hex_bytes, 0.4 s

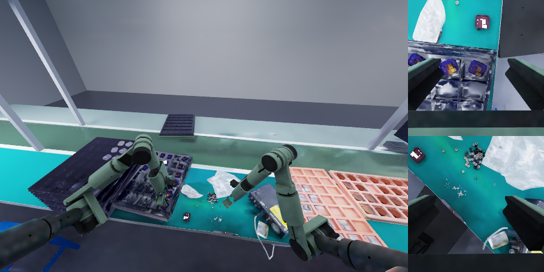R 138 612 369, -19 96 22, 78 1 62, 75. L -169 629 393, 13 99 -2, -10 0 -100, 75. Base. Camera 780, 0 57 82, 100 -1 0

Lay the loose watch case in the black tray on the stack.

80080080080080080000080080080080080080000086A7F4804
